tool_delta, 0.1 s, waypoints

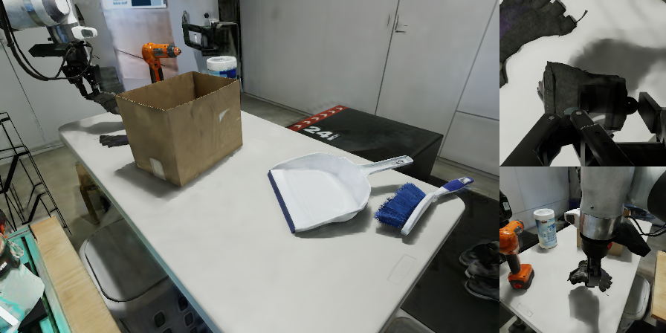R -562 300 970, 7 100 0, -95 6 30, 53. Camera 438, -2 54 84, 100 3 0

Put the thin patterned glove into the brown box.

R500500498500503498460
